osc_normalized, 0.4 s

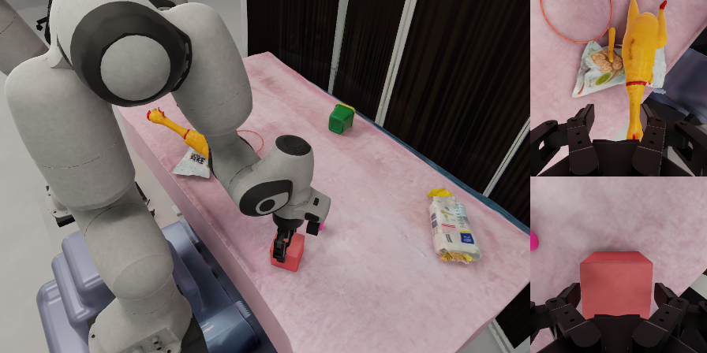R 339 -263 57, 0 0 -100, -79 -61 0, 85. L 330 306 181, -14 -24 -96, -68 -69 27, 53. Camera -1 -704 843, 38 60 -70, 84 -54 0

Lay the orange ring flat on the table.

[0.009, 0.001, 0.249, 0.000, 0.000, 0.000, -1.00, 0.246, -0.069, -0.140, 0.076, -0.056, -0.033, -0.12]
